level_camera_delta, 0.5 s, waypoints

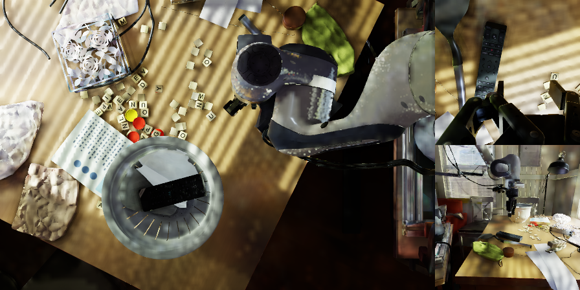R 70 1178 166, 1 100 1, -70 1 -71, 64. Camera 1313, 0 100 4, 100 0 0

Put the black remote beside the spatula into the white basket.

R543572550499525502496
